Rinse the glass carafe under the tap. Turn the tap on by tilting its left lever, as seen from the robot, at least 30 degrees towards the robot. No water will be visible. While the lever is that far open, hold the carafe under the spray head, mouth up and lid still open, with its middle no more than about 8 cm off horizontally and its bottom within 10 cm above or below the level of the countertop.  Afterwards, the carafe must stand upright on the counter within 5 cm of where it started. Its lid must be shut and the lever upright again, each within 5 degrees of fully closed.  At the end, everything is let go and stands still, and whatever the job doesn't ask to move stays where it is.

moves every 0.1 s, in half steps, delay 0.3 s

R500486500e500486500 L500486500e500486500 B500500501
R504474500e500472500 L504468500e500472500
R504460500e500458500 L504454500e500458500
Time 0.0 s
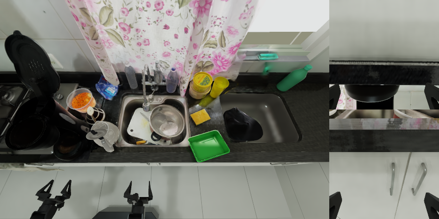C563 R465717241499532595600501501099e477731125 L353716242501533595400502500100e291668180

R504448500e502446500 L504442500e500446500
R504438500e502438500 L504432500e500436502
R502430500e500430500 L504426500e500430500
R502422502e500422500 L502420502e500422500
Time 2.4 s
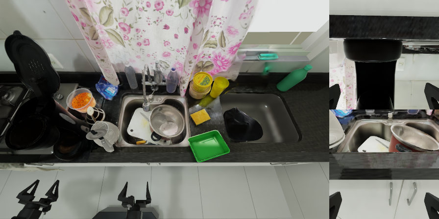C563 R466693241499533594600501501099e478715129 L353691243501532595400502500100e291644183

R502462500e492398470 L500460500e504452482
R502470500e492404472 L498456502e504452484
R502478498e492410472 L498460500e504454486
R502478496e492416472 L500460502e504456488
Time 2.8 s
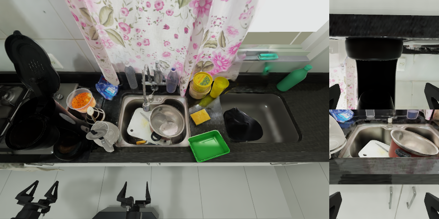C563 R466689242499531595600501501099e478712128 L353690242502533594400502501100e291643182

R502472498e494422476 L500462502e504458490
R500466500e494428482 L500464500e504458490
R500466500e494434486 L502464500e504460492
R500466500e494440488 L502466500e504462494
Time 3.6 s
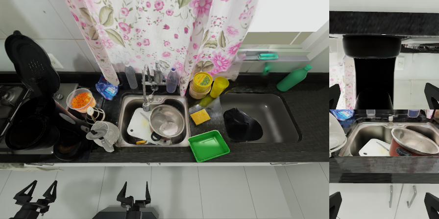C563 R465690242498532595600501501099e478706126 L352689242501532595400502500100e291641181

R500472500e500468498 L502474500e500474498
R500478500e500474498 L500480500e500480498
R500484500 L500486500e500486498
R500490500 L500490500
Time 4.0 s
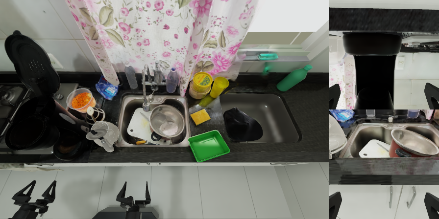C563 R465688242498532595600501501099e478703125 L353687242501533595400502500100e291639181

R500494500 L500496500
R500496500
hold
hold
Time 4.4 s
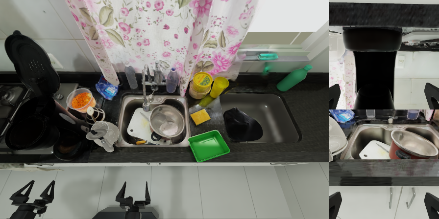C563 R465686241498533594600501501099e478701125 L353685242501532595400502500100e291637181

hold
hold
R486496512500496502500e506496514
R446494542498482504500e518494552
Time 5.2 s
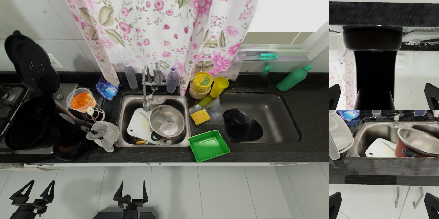C563 R458687244491535593600504508099e479700130 L353685242501532595400502501100e291637181

R414504576482466482500e546426644
R452504562486476482500e536430612
R480504542492488486500e526450570
R498500522496496492500e512474532
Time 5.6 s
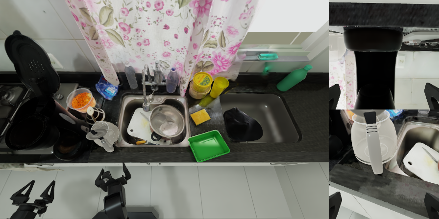C563 R432685262464543583592505538099e488692158 L353685242501532595400502501100e291637181

R500496508
R504488508
R502488508
R504488508
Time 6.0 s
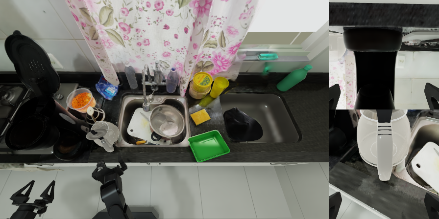C563 R427687267461550577589500545099e492685171 L353685242501532595400502501100e291637180

R504488508
R502488506
R500494504
hold
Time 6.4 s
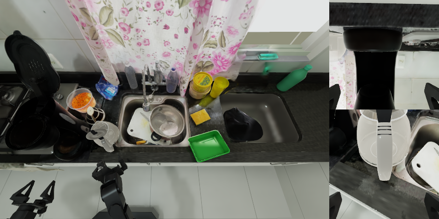C563 R428687268461550577589500545099e492684171 L353685242501532595400502501100e291637180

hold
R500496500
R500496500
R488508520500500502460
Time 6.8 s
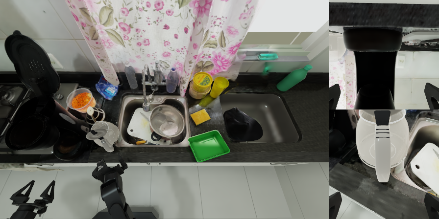C563 R428686268461550577589500545099e492684172 L353685242501532595400502501100e291637180

R478520540500500502460
R482520532498500500470
R474522526498498500491
R476522526
R476524532
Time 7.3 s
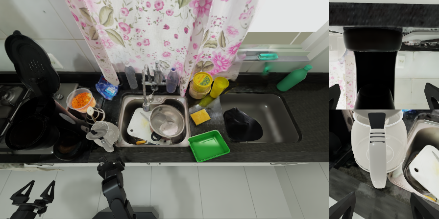C563 R427688273461549578589500545060e491683175 L353685242501532595400502501100e291637180

R482514518
R486512514
R486510514
R482510516
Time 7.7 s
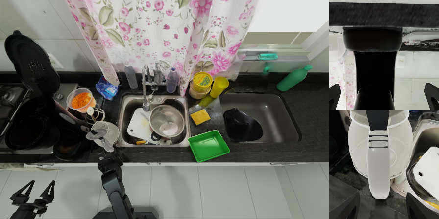C563 R424691279460549577589501546055e487681178 L353685242501532595400502501100e291637180

R482508512
R484508510
R486508510
R484506510
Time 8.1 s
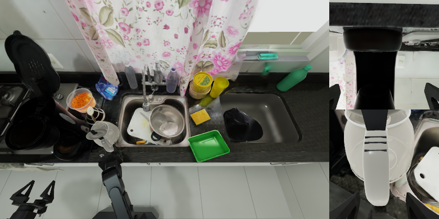C563 R423693282460549577589501546055e485681181 L353685242501532595400502501100e291637180

R484504508
R488502504
R490498500
R490498500
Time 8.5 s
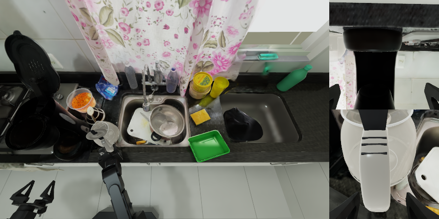C563 R421695284460550577589501545055e484680182 L353685242501532595400502501100e291637180

R490496500
R492498498
R496496500
hold
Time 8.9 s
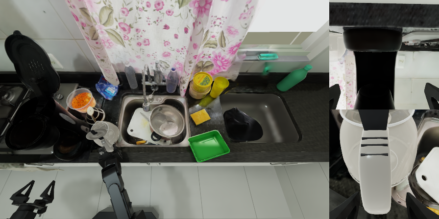C563 R421695284460550577589501546055e483680183 L353685242501532595400502501100e291637180

hold
R498498500500498500460 L502486496500496484500
R498498500500498500460 L504474492500490470500
R502498500500500500460 L504466488498486464500
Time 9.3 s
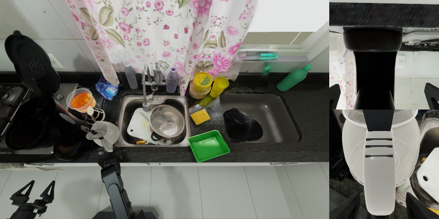C563 R420695284460550577589501546055e483680183 L353685242501532595400502501100e291638180

R502498500500500500476 L506462488500488462500
R502498500500500500476 L508458490502490460500
R502498500500500500476 L504462488500490462500
L504460488500488464500
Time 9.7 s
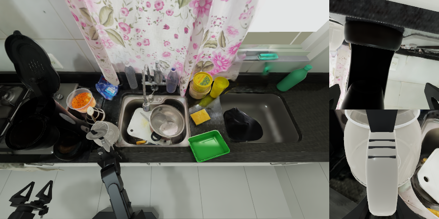C563 R420695284459550577588500547025e483680183 L354682241500533594403522493100e289642175

L506458488502488462500
R506474494 L510458488502490462500
R508448486 L514462488500492462500
R510446460502494502490 L516458490502490460500
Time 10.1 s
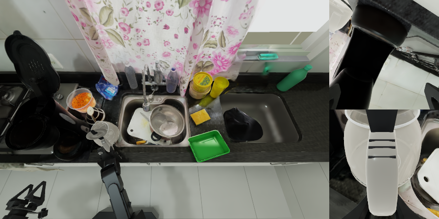C563 R420695284459550577588500547025e483680183 L354676240500533594413546484100e287648168

R510452438506488504490 L514460488502490460500
R512458426508488504490 L516462488502490462500
R510466420506488506490 L512462488502490462500
R510462420506488506490 L514458490502490462500
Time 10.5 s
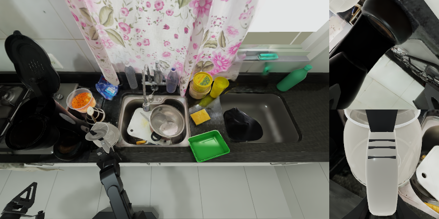C563 R422692280459553574588500548026e486680181 L354670238501534594430567477100e288655161

R506472414506488504490 L510458488502490462500
R506464420508488504490 L512454488502490462500
R506462422508488504490 L508458486502488462500
R500460420506488504490 L508454490504488462500e530534494
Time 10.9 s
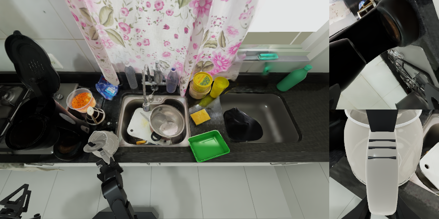C563 R425690266454553572584500554026e494683172 L356664236502534594452583471100e292664157

R490460418506488506490 L508458488502490462500e528528496
R480460424508488506490 L502456490502490464500
R476464430508488506490 L506458490502490460500
R474468436508488504490 L504458490508494462500
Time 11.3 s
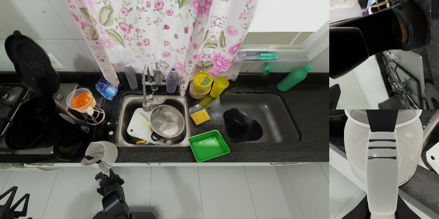C563 R427689252450554568581500559026e500685163 L357657234502534594479592468100e298672155

R472470438506490504490 L504460490512500464500
R468472438506490504490 L500466486512500464500
R464472440506490504490 L502464486512500462500
R462474442506490504490 L504464486514502462500
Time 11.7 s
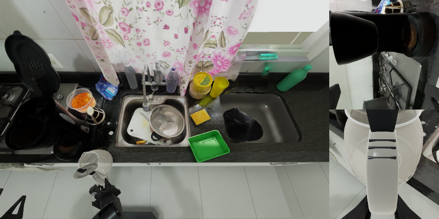C563 R423687241445552565577501564026e502687157 L357649233505530595506595470100e303678153

R460474444506490504490 L502464486514502464500
R454472442504490506490 L498464486512500464500e520518474
R452470444504490508490 L498460488512502462500e522518480
R452470444506490508490 L498460486512502466500
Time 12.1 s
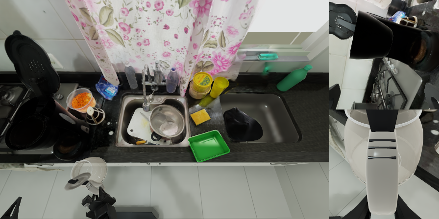C563 R419688232443553563574499568026e502688153 L356643232512519598531592478100e307683147

R454472446506490506490 L496460486514500464500
R454472444504490506490 L500458486514500462500
R452470446504490508490 L498460486512500462500
R452470444504490508490 L498456488514502464500
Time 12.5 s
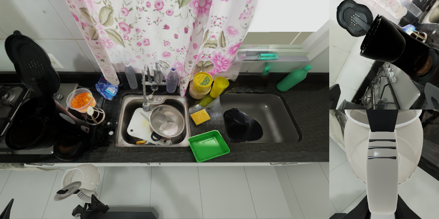C563 R412688224440553560570499571026e499690151 L354636230514507599554583486100e312687143

R454472444504492508490 L498456486514502464500
R454472444504492508490 L498458486514500462500
R454470444504490508490 L498458486514502462500
R456468446504490508490 L498456486514502462500e548514512
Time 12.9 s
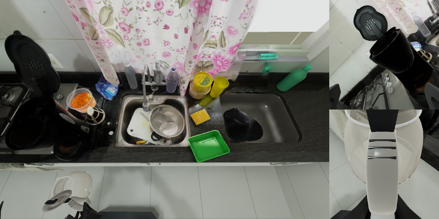C563 R405688217437553557567499575026e495693149 L353628229514495599574566493100e320692141

R458468446504492508490 L494452488516500464500
R470470460504494508490 L502452486516502464500
R484470474504496508490 L498448486516502462500
R496470488504500508490 L502460488512502478500
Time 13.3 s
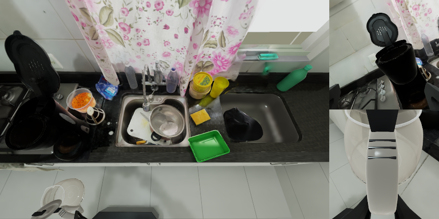C563 R398688209435553554563499578026e491695147 L351622227510484598590544498100e329696142

R498470492504500508490 L500464490512500482500
R498470490504500508490 L498464490512500478500
R498470490504500508490 L502462490512502476500
R498476492504500506490 L504470490508502488500
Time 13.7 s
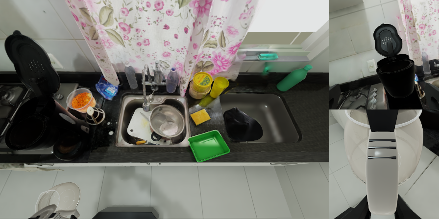C563 R395688205433553552561500579026e489696146 L350616226506475597597525500100e339698145

R498484498 L502472490508502490500
R498492500 L500470490510502486500
R500496500 L502468490510502484500
L504470490510502484500
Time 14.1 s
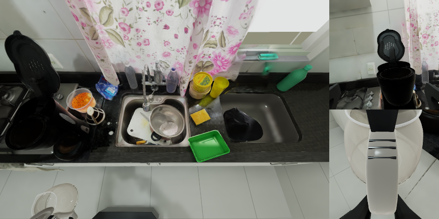C563 R395685204432550553561500579026e489696145 L350613225503471596599513501100e345699148

L502468490510502484500
L502476490508502490500
L504480492506500498500e498494510
L504486492e492496506
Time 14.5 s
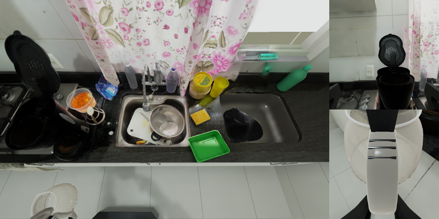C563 R394685204431550553561500579026e489696145 L349610225499468595600503502100e349699151

L508486494
L506486494
L506488494
L506488494
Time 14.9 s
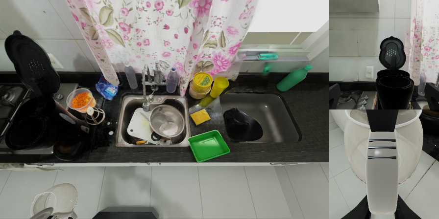C563 R394685204431550553561500579026e489696145 L348609225497466594600499502100e351699152

L504490496
L502492498
L500496500
hold
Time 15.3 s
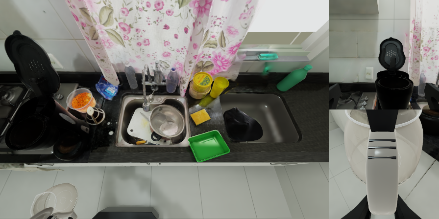C563 R395685204431550553561500579026e489696145 L349608224498465594600500502100e350699152

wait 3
B504497499
B509495498
B513492498
B516490497
B517489497
R500496500 B518489497
B518489497
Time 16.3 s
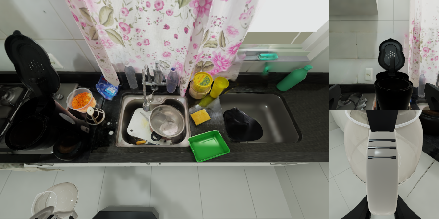C563 R395685206431550553561500579026e489696146 L350608225498465594600500502100e351699154

B518489497
B518489497
B518489496
B518489496
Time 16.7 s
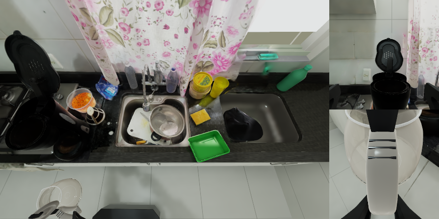C563 R398685210432550554562500579026e492696150 L353608230499465594600500501100e354699159

B517489497
B517489497
B517489497
B518489497
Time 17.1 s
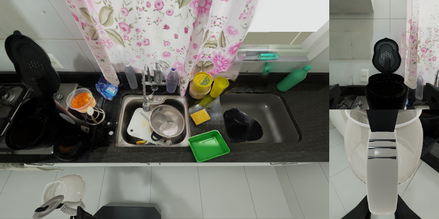C563 R402684215432550554562500578026e495696154 L357608235500465594600500500100e356699163

B518489496
B518489496
B518489497
B518489497
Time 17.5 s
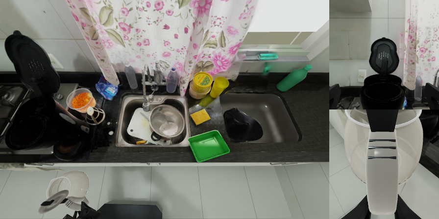C563 R405684219432550554563500578026e498696158 L360608239500465594600500500100e359699168

B518489497
B518488497
B518488496
B518488496
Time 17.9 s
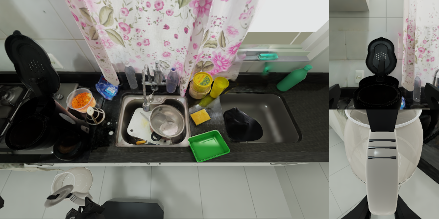C563 R408685223433550555563500577026e501696161 L363608244501465594600500499100e362699173

B518489497
B518489497
B517489497
B517489497
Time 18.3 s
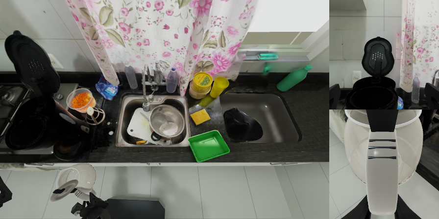C563 R412685228433550555564500577026e504696165 L367608249501465594600500498100e365699178

B517489497
B518489496
B518489496
B518489497
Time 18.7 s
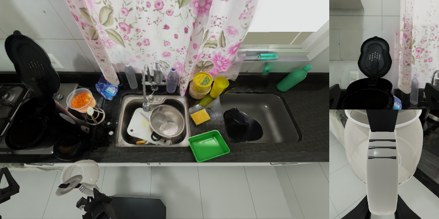C563 R415685232433550556564500577026e507696169 L370608254502465594600500498100e368699182

B518489497
B518489497
B518489497
B518489497
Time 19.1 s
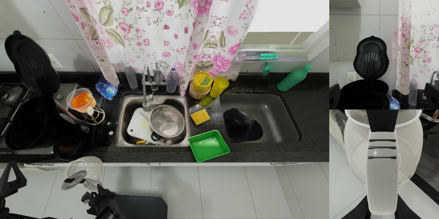C563 R418685237434550556565500576026e509696173 L374608258503465594600500497100e371699187

B518489496
B517489496
B517489497
B517489497
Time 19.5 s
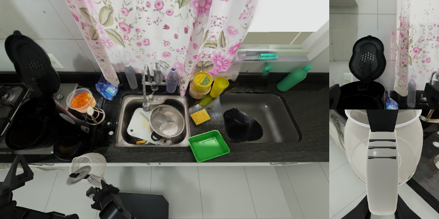C563 R422685241434550557565500576026e512696177 L377608263503465594600500497100e374699192

B518489497
B518489497
B518489497
B518489496
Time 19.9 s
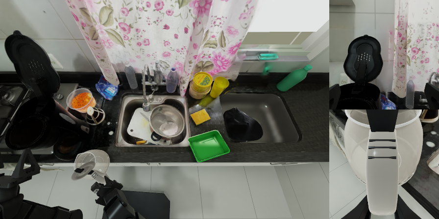C563 R425685245435550557566500575026e515696180 L381608267504465594600500496100e378699196

B518489496
B518489497
B518489497
B518489497
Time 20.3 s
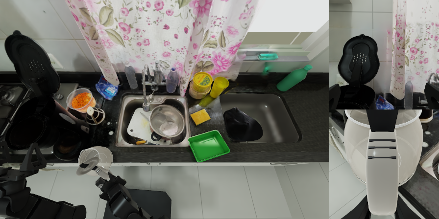C563 R428685250435550557566500575026e518696184 L384608272504465593600500495100e381699201

B518489497
B517489496
B517489497
B517489497
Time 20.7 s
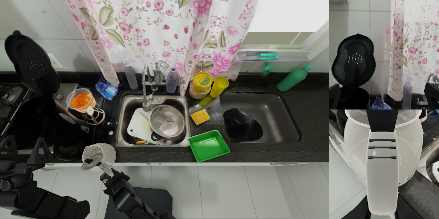C563 R432685254435550558567500574026e521696188 L388608277505465593600500495100e384699205

B518489496
B518489496
B518489497
B518489497
